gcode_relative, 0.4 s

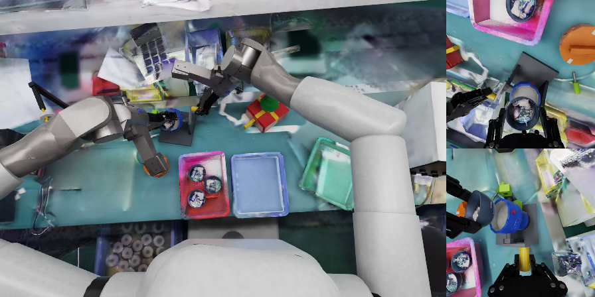R 479 113 118, -8 52 -85, 97 -14 -18, 18. L 412 209 170, 33 -18 -93, -30 91 -29, 61. Camera 138 3 855, 27 4 -96, 1 -100 -4

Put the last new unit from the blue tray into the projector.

T1 G91 G1 X0.0 Y0.0 Z0.0 A0.0 B0.0 C0.0 S0.0
T2 G91 G1 X2.9 Y0.9 Z-9.6 A0.6 B-0.8 C-0.6 S20.1
